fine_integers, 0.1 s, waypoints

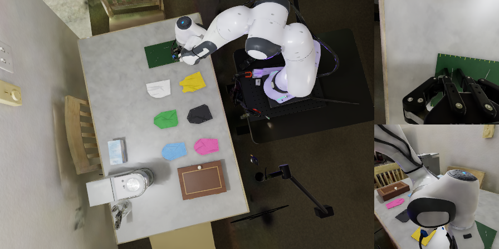R 455 -328 16, 0 1 -100, 99 11 0, 22. Camera 574 223 1414, -2 -10 -99, -97 23 0
45537,-32782,1574,-20953,-23339,-95,2241

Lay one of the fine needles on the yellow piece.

45587,-32794,1150,-21020,-23357,-44,7
